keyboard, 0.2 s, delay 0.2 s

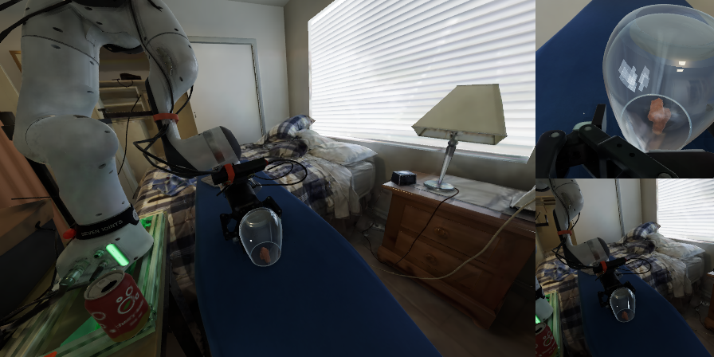R -38 278 298, 40 46 -79, -90 4 -43, 87. Camera 289, -4 38 92, 99 11 0

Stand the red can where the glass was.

> a5 r31 w12
